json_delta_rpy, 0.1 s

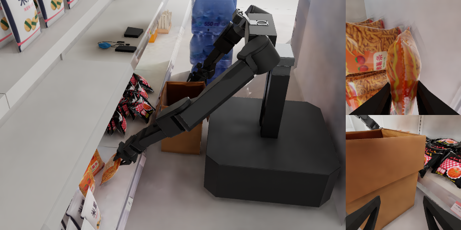R 323 -393 254, 57 81 -17, 82 -57 -1, 64. L 596 315 218, 65 -1 -76, -76 -5 -65, 32. Camera 155 1563 1371, 12 -82 -56, -99 -14 0

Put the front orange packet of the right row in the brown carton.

{"right": {"grip": 0.65}, "left": {"position": {"x": 0.0, "y": 0.6, "z": 2.2}, "grip": 0.29}}
